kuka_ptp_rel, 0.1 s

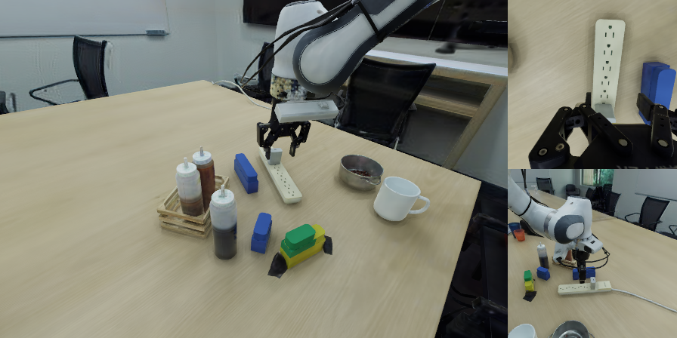R joints 1 40 4 -96 -6 137 42, 682 54 90, 2 -1 -100, 58 82 0, 70. Camera 410 535 420, 49 -66 -57, -78 -62 4

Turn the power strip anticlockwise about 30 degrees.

PTP_REL {A1 -0.09, A2 -0.94, A3 0.12, A4 -0.02, A5 0.06, A6 -0.92, A7 -0.04}
GRIP(70.0)
